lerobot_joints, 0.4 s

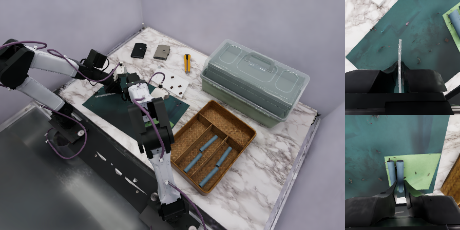R joints 57 121 88 -48 18 61, 243 32 32, 33 -4 -94, -10 -99 1, 17. L joints 0 78 26 0 27 30, 280 252 30, 54 -44 -71, -63 -78 1, 6. Camera -58 -349 831, 41 32 -85, 62 -79 0
{"right_j1.pos": 57.0, "right_j2.pos": 120.8, "right_j3.pos": 87.7, "right_j4.pos": -48.3, "right_j5.pos": 18.4, "right_j6.pos": 61.3, "right_grip.pos": 20, "left_j1.pos": 0.2, "left_j2.pos": 78.1, "left_j3.pos": 25.8, "left_j4.pos": -0.2, "left_j5.pos": 27.3, "left_j6.pos": 30.2, "left_grip.pos": 8}

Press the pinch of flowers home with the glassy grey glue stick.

{"right_j1.pos": 57.1, "right_j2.pos": 120.9, "right_j3.pos": 87.3, "right_j4.pos": -47.8, "right_j5.pos": 18.1, "right_j6.pos": 61.4, "right_grip.pos": 11, "left_j1.pos": 0.3, "left_j2.pos": 78.8, "left_j3.pos": 25.7, "left_j4.pos": -0.1, "left_j5.pos": 27.2, "left_j6.pos": 30.5, "left_grip.pos": 0}
